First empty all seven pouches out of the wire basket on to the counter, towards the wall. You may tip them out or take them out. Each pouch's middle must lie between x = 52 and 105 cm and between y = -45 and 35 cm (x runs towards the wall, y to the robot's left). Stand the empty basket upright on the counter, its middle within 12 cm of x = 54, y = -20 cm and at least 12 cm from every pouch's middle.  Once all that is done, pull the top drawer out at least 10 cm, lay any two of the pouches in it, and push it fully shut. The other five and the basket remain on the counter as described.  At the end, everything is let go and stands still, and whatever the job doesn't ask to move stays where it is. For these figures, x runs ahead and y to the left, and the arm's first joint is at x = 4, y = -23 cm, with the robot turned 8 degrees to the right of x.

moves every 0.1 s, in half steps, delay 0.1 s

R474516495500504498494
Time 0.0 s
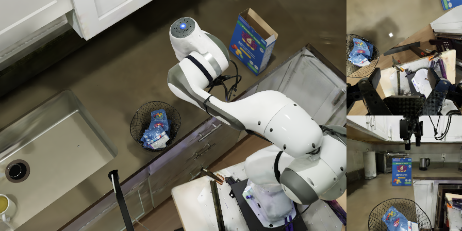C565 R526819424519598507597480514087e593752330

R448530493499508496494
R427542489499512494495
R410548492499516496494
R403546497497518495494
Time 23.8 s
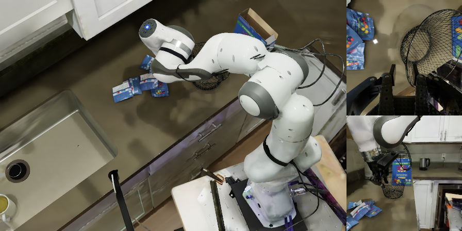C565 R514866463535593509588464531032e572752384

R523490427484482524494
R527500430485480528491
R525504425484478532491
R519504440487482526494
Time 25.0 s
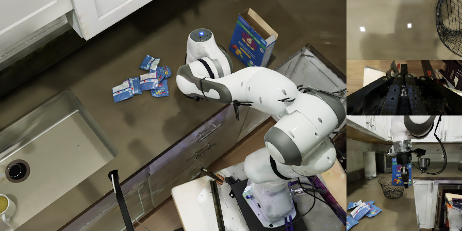C565 R526866431498599486579510560001e586747352

R533550465492496533500
R540558469492498533500
R542564471492500533500
R542566471492502535500
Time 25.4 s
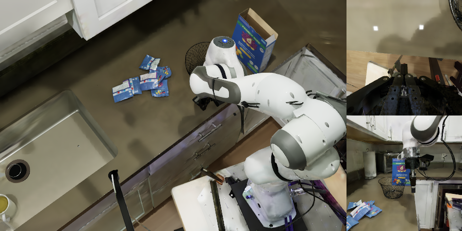C565 R532873425484597479576525560001e590747349

R543568473492502535500
R545570473492504535500
R545572477492504533500
R542580483496502534500
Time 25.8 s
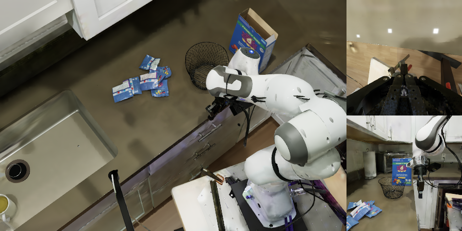C565 R539883419467590473569543558001e593747351

R539586489502502535500
R529574497504502525500
R519578507514502523500
R507580517524500523500
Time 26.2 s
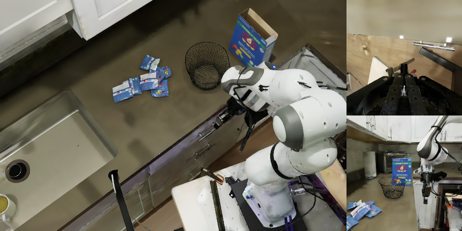C565 R545893415448581474559556558001e592746362

R500588524532500524500
R501594527535500522500
R500596533530500515500
R499592538523500508500
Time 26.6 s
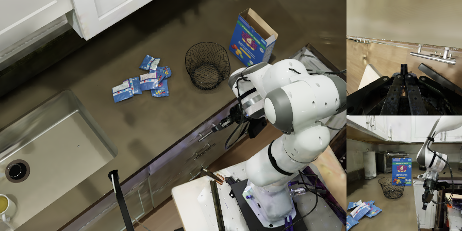C565 R543903416435575488551555567001e587748374

R492580543515498505500
R486568546509498504500
R484558542
R485550538
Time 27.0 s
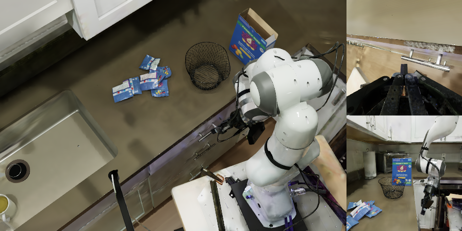C565 R542911419433574493549551571001e580751387

R486542532
R487538528
R487534526502500500500
R486534524
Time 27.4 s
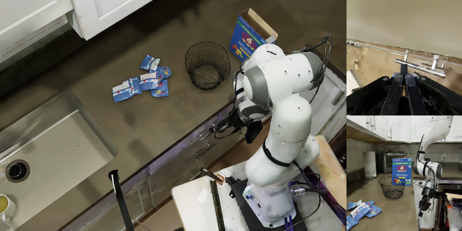C565 R541914422432573493548551571001e577754393

R486534524
R488530520
R491526517
R491522515
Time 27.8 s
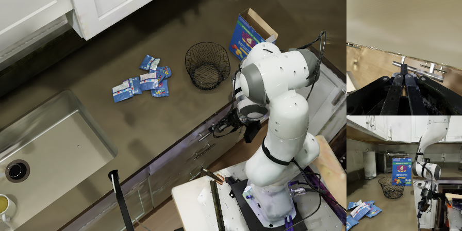C565 R540916423432573494548550572001e576756395

R492518513
R492516513
R492516513
R494514511
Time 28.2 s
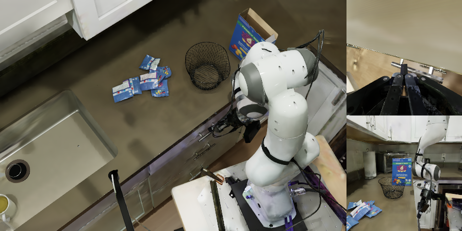C565 R540917424432573494548550572001e575757397

R497512508
R499508504
hold
hold
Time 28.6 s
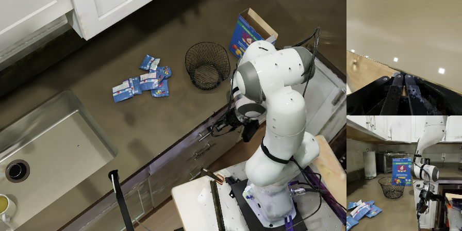C565 R539919425433574494548551571001e573758399

R500496500
R500494500
R500494500
R500494500
R500494500
R500494500
R500494500
R500494498
R500496498
R501496496
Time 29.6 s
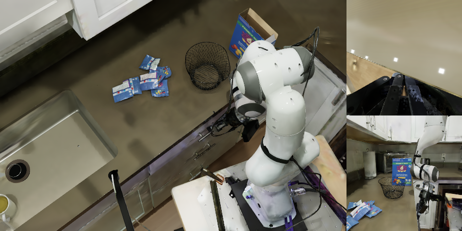C565 R539919425432573494548550572001e573758399

R503498496
R503498494
R503500494
R503500496
hold
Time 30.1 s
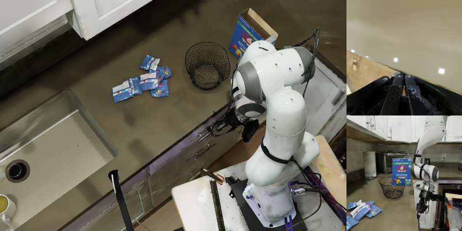C565 R539919424432573494548551572001e574758399

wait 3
R499504504
R497510508
R494514511
R494516511
R494522511
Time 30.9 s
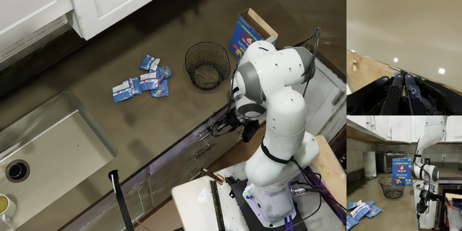C565 R539919425432573494549551571001e574758399

R494528511
R492532511
R492536509
R492540509
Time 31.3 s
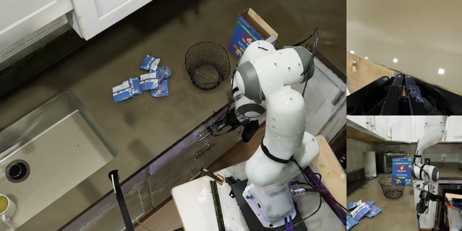C565 R539920425432573495549550571001e573759400

R495538507
R495540507
R495540507
R494538509
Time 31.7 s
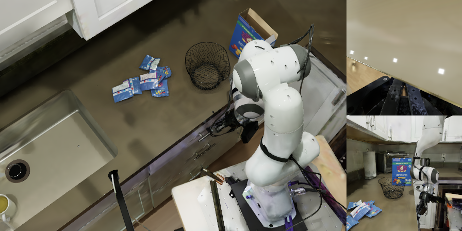C565 R539922425432573495549550571001e571761403

R497540508
R497542504
R500542502
R500544500
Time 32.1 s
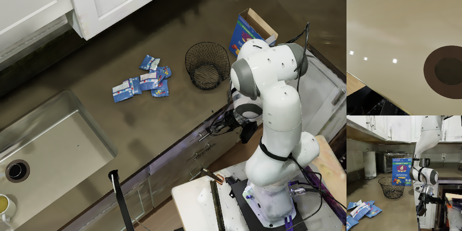C565 R538924426432573495549550571001e570762405

R502546498
R502546498
R500500500500500500500
hold
